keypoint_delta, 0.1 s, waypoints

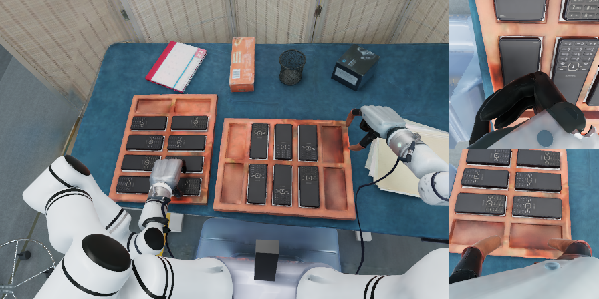R 267 756 395, -57 82 3, 4 -1 100, 65, tips -6 81 134, -13 139 147, -18 83 83, -33 84 73, -48 86 62. L -231 832 307, 26 97 0, 6 -1 100, 61, tips 11 84 130, 27 135 147, 33 80 94, 46 78 77, 62 74 66. Camera 889, -11 89 44, 99 12 0

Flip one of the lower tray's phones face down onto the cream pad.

R501497501499500492499500508t500500500i500500500 L501508498502501504500499490t500500500i500499500
